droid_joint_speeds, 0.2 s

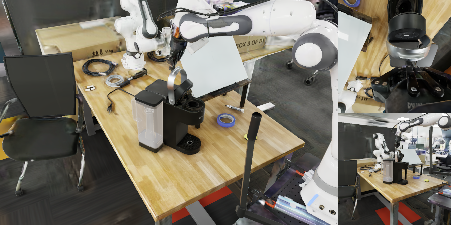R joints 10 23 1 -81 0 118 -5, 727 147 429, 23 7 -97, -27 96 1, 0. Camera -93 885 1017, 60 -53 -61, -66 -75 0

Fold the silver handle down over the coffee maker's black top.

[-0.02, -0.38, 0.00, -0.51, -0.01, 0.01, -0.01, 1.00]
